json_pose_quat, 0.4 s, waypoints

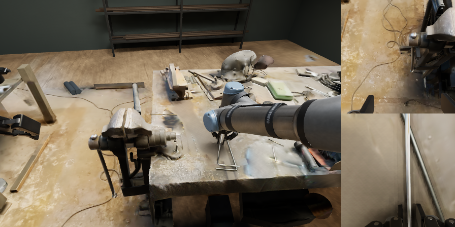R 603 -298 18, 0 0 -100, -48 -88 0, 22. L 378 368 387, 49 1 -87, -3 -100 -2, 88. Camera 5 60 712, 77 -13 -62, -17 -99 0
{"right": {"position": [0.603, -0.298, 0.018], "rotation": [0.001, -0.968, 0.249, -0.001], "gripper": 0.022}, "left": {"position": [0.378, 0.368, 0.387], "rotation": [0.008, -0.967, 0.017, -0.254], "gripper": 0.088}}

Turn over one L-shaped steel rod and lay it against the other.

{"right": {"position": [0.602, -0.297, 0.015], "rotation": [0.000, -0.969, 0.249, 0.000]}}
